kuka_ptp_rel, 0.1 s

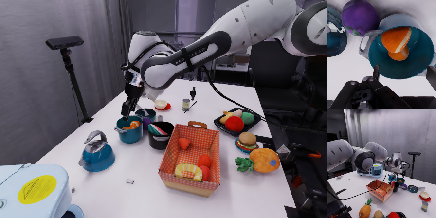R joints -10 68 14 -52 -16 136 -2, 859 -37 123, 29 -1 -96, -9 100 -3, 72. Camera 518 512 525, 27 -81 -51, -95 -32 0

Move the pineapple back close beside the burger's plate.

PTP_REL {A1 0.08, A2 0.00, A3 -0.08, A4 0.11, A5 -0.08, A6 -0.19, A7 0.08}
GRIP(88.2)
